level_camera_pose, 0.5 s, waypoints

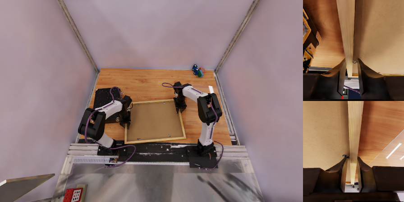R 199 936 460, -2 100 -2, 99 2 10, 23. L -204 936 342, 0 100 -9, 100 1 9, 25. Camera 959, -2 86 51, 100 2 0
R550734365498600498599502510023 L449734336500600491600501509025

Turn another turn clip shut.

R553734369501600499600499500013 L450734348499600498600501500014
